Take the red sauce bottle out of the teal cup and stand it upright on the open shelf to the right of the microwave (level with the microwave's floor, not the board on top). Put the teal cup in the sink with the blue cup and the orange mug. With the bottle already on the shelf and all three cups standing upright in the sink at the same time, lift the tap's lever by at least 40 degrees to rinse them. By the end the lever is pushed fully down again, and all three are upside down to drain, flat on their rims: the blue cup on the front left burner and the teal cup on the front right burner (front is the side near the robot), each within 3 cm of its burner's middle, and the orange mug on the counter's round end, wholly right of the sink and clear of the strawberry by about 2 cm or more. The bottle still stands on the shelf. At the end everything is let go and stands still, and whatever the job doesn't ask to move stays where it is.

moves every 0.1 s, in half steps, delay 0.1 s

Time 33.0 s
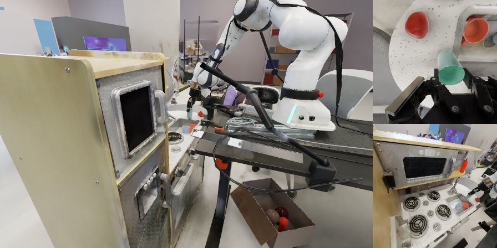C523 R505604546475596509469501405049e583461494

R455478411497514500490
R460478415497514500490
R457480415497514500490
R454480413497514500490
R455480414497514500490
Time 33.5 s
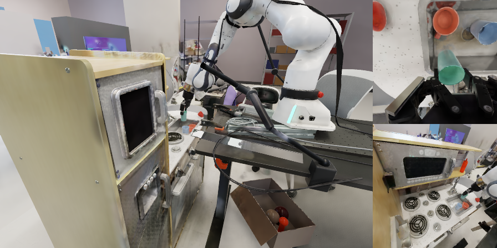C523 R495605532476597510464501407049e572459486

R460494418497514500490
R463510423497514500490
R479530445497510500490
R489544464497508500490
R497552482496508502490
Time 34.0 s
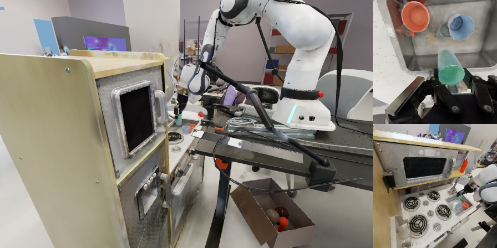C523 R488607520477597511461502408049e562459478

R497540492497508503490
R491536498496508505490
R487530497497506503490
R484526494497506503490
R484524491497506503490
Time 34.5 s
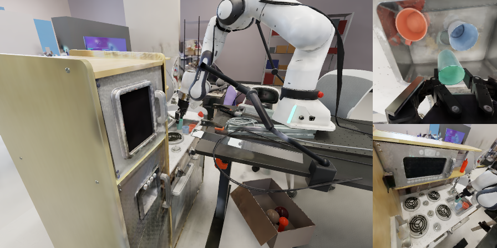C523 R489615519478597512460502408049e559465479

R484522491496506505490
R485522490496506505490
R487520491496506505490
R487520491497506503490
R487514491497506503490
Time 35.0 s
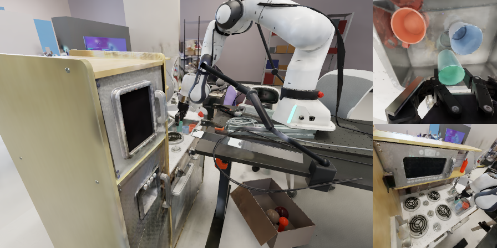C523 R489619519478597512460502408049e558468479

R485508493497506503490
R487504491497506503490
R487500491497506503490
R488500490496506505490
R488500490495506503490
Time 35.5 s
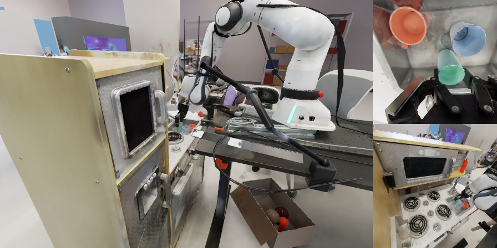C523 R489620519478597512460502408049e558470479

R489500491496506502490
R491500492
R495500493
R498500496
hold
